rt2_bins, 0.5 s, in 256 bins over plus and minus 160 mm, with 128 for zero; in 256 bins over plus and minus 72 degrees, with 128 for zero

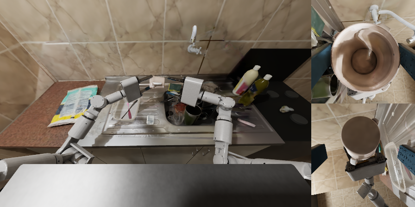R 563 -82 205, 52 85 -9, -19 1 -98, 94. L 607 33 201, 53 -85 4, -8 0 100, 79. Base. Head 0 49. Camera 61 1 614, 66 0 -75, 0 -100 0

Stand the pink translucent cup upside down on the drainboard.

0 153 171 126 128 127 129 0 128 128 128 128 128 128 52 128 128 128 128 128
